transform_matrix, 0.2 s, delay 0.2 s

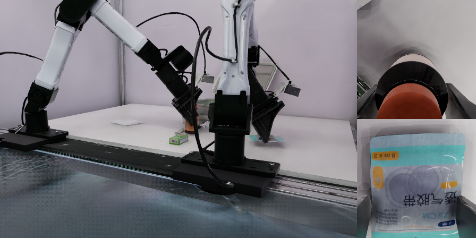R 272 -324 33, 16 -54 -83, -94 -35 4, 63. L 291 -79 50, 39 -51 -76, -80 -60 0, 44. Camera -570 -490 237, 87 46 -19, 47 -88 0
right matrix: 0.310 -0.936 0.165 0.272 -0.769 -0.349 -0.536 -0.324 0.559 0.039 -0.828 0.033; gripper: 0.063
left matrix: 0.459 -0.798 0.390 0.291 -0.610 -0.603 -0.515 -0.079 0.646 -0.002 -0.763 0.050; gripper: 0.044

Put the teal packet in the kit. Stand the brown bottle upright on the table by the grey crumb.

right matrix: 0.294 -0.937 0.189 0.278 -0.770 -0.349 -0.533 -0.323 0.566 0.011 -0.825 0.041; gripper: 0.023
left matrix: 0.436 -0.798 0.416 0.297 -0.580 -0.603 -0.548 -0.086 0.688 -0.003 -0.725 0.069; gripper: 0.000
